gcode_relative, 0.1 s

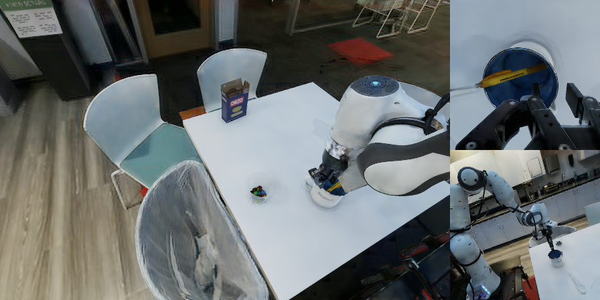R 473 131 113, -2 -14 -99, 13 98 -15, 35. Camera 294 569 662, 58 -30 -76, -44 -90 2

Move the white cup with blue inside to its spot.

G91 G1 X0.1 Y0.2 Z-2.5 A0.0 B0.0 C0.0 S35.4
